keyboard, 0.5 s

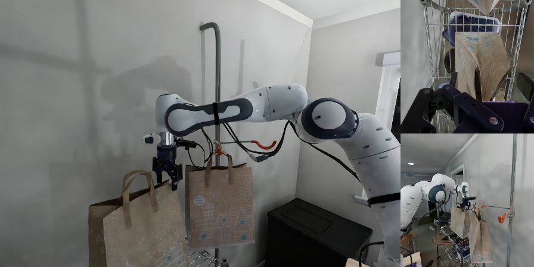R -126 331 702, -2 100 -1, 75 1 -66, 86. Camera 605, 0 17 98, 100 -1 0

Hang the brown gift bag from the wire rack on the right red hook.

> r1 x69
